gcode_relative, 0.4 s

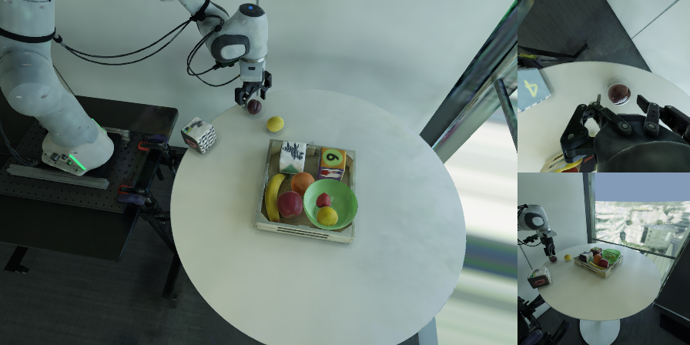R 491 295 48, 1 -2 -100, 64 77 -1, 82. Camera 638 -479 874, -8 51 -86, 99 17 1

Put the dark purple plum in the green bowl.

G91 G1 X-1.5 Y-1.6 Z-10.7 A0.0 B0.0 C0.0 S82.5
